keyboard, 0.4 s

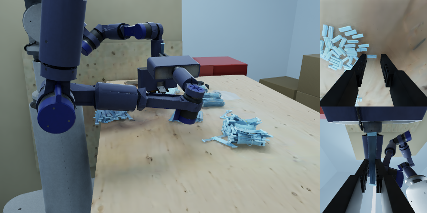R 10 154 964, -29 -18 94, -96 0 -30, 9. L -10 353 1032, 0 100 0, -92 0 -39, 21. Camera 365, 0 33 94, 100 0 0

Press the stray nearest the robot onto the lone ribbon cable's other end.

R> x6 L> s1 x13
